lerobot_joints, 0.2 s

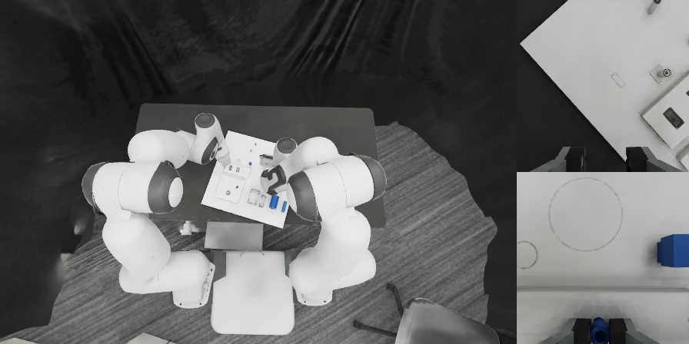R joints 11 21 3 -148 -6 169 82, 415 -138 36, 0 0 -100, -30 -95 0, 12. L joints 4 22 -14 -135 13 156 84, 498 148 79, 0 0 -100, -86 -51 0, 28. Camera 39 -43 1177, 31 1 -95, -2 -100 -1
{"right_j1.pos": 10.7, "right_j2.pos": 21.3, "right_j3.pos": 3.2, "right_j4.pos": -148.4, "right_j5.pos": -6.1, "right_j6.pos": 169.5, "right_j7.pos": 82.3, "right_grip.pos": 16, "left_j1.pos": 3.9, "left_j2.pos": 21.8, "left_j3.pos": -14.1, "left_j4.pos": -134.9, "left_j5.pos": 13.1, "left_j6.pos": 155.7, "left_j7.pos": 83.6, "left_grip.pos": 36}

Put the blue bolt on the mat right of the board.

{"right_j1.pos": 10.5, "right_j2.pos": 20.8, "right_j3.pos": 3.3, "right_j4.pos": -148.4, "right_j5.pos": -5.9, "right_j6.pos": 169.0, "right_j7.pos": 82.2, "right_grip.pos": 0, "left_j1.pos": 3.9, "left_j2.pos": 21.8, "left_j3.pos": -14.1, "left_j4.pos": -134.9, "left_j5.pos": 13.1, "left_j6.pos": 155.7, "left_j7.pos": 83.6, "left_grip.pos": 37}
